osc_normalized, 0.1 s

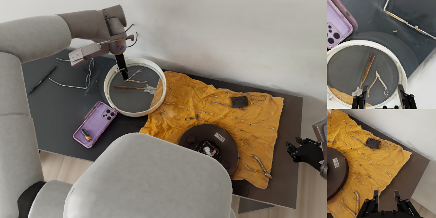R 349 -335 130, 56 41 -72, 60 -80 1, 29. L 482 250 77, 0 0 -100, 82 57 0, 58. Camera 19 -18 1023, 35 9 -93, 25 -97 0

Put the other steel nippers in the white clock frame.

[-0.061, 0.014, -0.041, -0.036, 0.028, 0.100, 0.19, -0.030, 0.080, 0.011, 0.000, 0.000, 0.000, -0.69]
